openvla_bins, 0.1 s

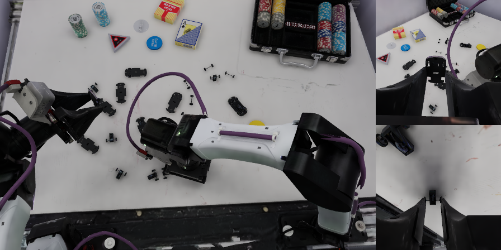R 35 125 800, 0 38 93, 30 -88 36, 28. L -197 -46 631, 74 -61 29, 68 68 -29, 29. Camera 803, 0 -37 -93

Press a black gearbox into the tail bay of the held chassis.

128 125 122 129 126 129 0 133 128 127 129 131 131 0
